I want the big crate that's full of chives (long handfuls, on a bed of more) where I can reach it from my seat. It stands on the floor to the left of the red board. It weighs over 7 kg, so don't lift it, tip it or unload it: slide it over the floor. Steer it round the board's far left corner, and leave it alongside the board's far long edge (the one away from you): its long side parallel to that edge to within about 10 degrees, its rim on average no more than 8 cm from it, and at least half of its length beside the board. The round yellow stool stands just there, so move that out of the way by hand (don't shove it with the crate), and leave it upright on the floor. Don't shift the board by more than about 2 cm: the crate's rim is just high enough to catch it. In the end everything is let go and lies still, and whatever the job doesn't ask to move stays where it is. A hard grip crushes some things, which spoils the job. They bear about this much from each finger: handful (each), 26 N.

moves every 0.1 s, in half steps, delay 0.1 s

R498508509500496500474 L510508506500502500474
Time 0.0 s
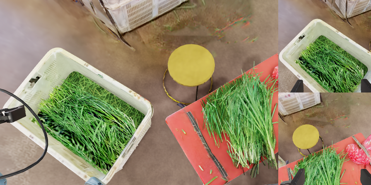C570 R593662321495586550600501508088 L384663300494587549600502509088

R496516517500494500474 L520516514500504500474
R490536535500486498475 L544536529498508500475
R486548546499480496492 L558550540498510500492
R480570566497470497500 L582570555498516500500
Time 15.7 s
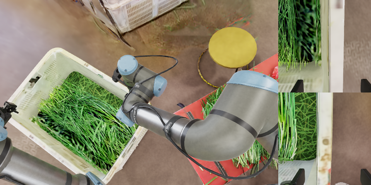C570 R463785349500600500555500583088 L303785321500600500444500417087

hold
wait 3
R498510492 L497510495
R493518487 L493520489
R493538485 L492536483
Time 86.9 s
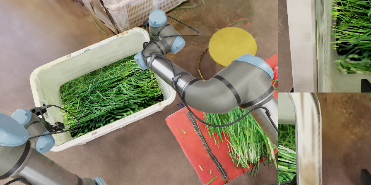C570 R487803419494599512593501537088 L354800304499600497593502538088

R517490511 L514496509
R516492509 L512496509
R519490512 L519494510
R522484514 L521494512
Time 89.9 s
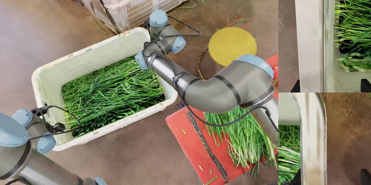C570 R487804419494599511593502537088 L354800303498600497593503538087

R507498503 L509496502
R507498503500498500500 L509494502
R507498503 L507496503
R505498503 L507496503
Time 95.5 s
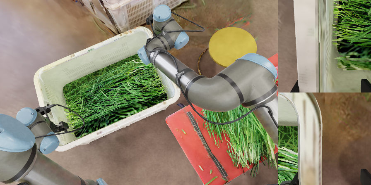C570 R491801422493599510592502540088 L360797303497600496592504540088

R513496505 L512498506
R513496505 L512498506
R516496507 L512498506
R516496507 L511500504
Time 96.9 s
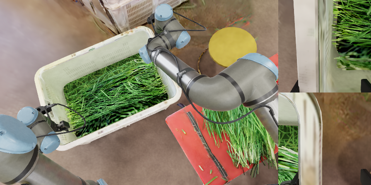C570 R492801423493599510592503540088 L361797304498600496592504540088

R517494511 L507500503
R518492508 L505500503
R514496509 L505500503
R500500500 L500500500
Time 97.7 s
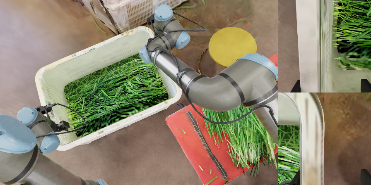C570 R492802423493599509592503540088 L361797304498600496592503539087

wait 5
R498504498 L495510497
R493506497 L493520497
R491508496 L493528495
R488508494 L493528497
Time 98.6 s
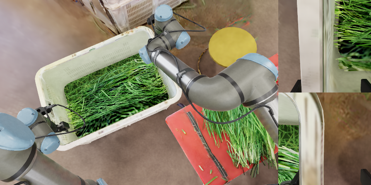C570 R492802422493599509592503540088 L360799304498600496592503539087

R493502497 L496514499
R500498500 L500504502
R504494501 L505494503
R507492503 L507494505
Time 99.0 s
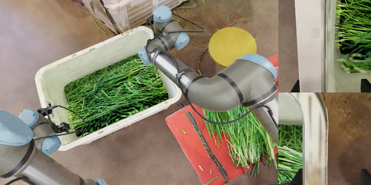C570 R491803422493599509592503540088 L360802303498600496592503539087

R509490504 L509492504
R512488506 L511494504
R512488508 L513494505
R514490507 L515496505
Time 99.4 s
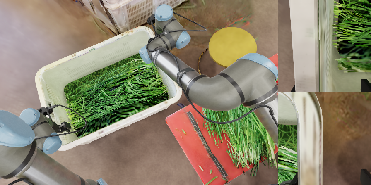C570 R493802423493599509592503540088 L362801304498600496592503539087

R516492509 L518496506
R519492510 L518496508
R521490512504502499500 L519496510
R524490513 L525494513
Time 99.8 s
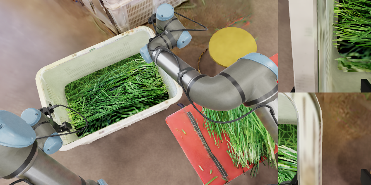C570 R494802423492599509591503541088 L363800304497600495592505540088

R500500500500500500500 L500500500500500500500
R500500500 L500500500
R496502499 L486504493
L477504491
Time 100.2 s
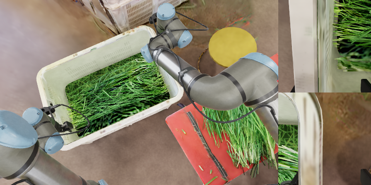C570 R494802423492599509591503540088 L364801304497600495592504540087

L484502493
L493500497
hold
hold
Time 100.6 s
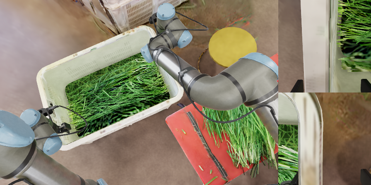C570 R494802423492599509591503541088 L361801303497600495592504540087

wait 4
R495504497 L500500502
R491506496 L505500503
R488510494 L507500503
R489510496 L507500503
R496504499 L505500503
R502500502502500502500 L505500503
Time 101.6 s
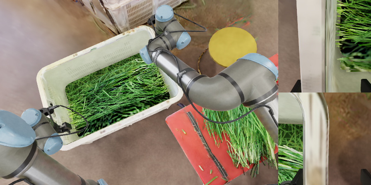C570 R493804422493599509591503541088 L362801303497600495592505540087

R507494505 L505498503502500498500
R510486506504502499500 L505496503
R510482508 L507496503
R512482508 L509496502
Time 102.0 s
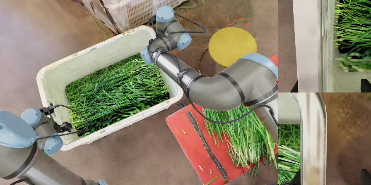C570 R494803423493599510592503540088 L363801304498600496592503540087

R510486508 L511498504
R512486508 L511498504502500500500
R512486508 L513498503
R517484511 L515498505
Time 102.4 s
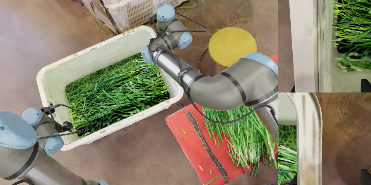C570 R495802423493599510592502540088 L364800304498600496592504540088

R517484512 L516498507
R524476515504502501500 L514498509503502497500
R526472517 L517496511
R520482514 L514496507
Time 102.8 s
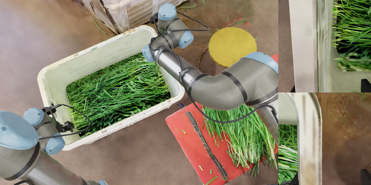C570 R496802424493599510591503540088 L366800304498600497592503540088

R526476515 L514496507
R527472518 L513496505
R531468520506502499500 L520494508504500499500
R500500500500500500500 L500500500500500500500
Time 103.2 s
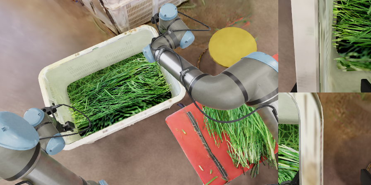C570 R497802424493599510592502540088 L367800304498600497592503539088

R500500500 L500500500
R493508497 L498500498
L495500497
L493502497
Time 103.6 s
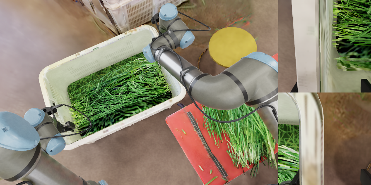C570 R497802424493599510591502540088 L367800304498600497592503539087

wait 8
R494498499 L498500500
R491498498 L496500501
R494498499 L498500500
R500498502 L500500502
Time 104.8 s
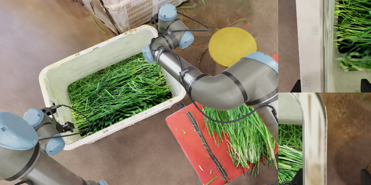C570 R496802423493599510591503540088 L366800304498600497592503539087

R505498503 L505500503
R509498504 L507498503
R512496506 L509498504
R512496506502502500500 L509498504
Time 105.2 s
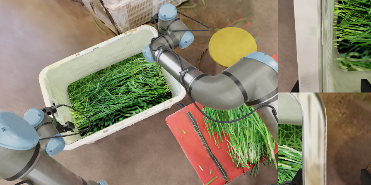C570 R497802423493599510591503540088 L367800304498600497592503539087

R511498504 L511498504
R512498506 L509498504
R513500505 L511498504
R514498507 L512498506
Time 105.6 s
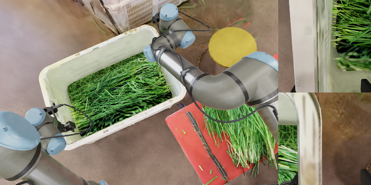C570 R498801424493599510592502540088 L368800304498600496592503540088

R516498509 L512498508
R518498508 L512498508
R519498510 L517498511
R521498510 L519498512
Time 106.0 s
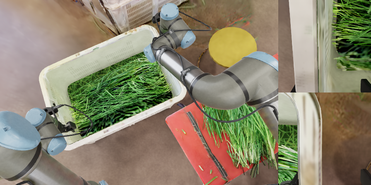C570 R499801424493599510591503540088 L369800304498600496592503540088

R521498510 L515498511
R521500510 L512498509
R521500510 L512498509
R521500510 L517498512
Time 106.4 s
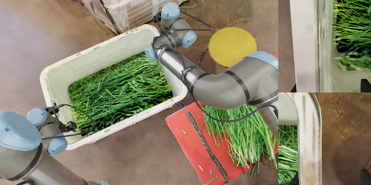C570 R500801425492599510591503540088 L370800304498600496592504540088

R521500510 L517498511
R523500511 L522498514503500497500
R500500500500500500500 L500500500500500500500
R500500500 L500500500
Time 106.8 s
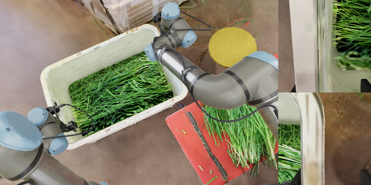C570 R499801424492599510591503541088 L371800304498600496592503540088

L490500492
L484500493
L484500493
L491500498
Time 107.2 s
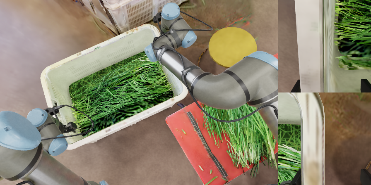C570 R499801424492599510591503540088 L369800303498600496592504540087

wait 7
R496500499
R493500497 L502500502
R491500496
R493500497 L505500503
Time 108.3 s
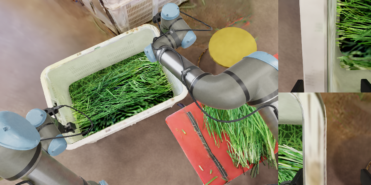C570 R499801424492599510591503540088 L368800303498600496592504540087

R498500498 L507500503
R502498502 L509498504
R507498503 L507498505
R509498504 L507496505
